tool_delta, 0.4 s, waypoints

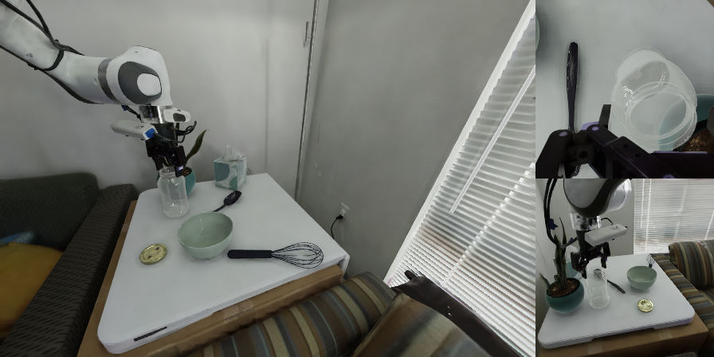R -315 280 563, -1 100 0, -89 0 45, 87. Camera 439, 2 45 89, 100 -5 0

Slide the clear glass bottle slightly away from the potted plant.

R500500500500500500461
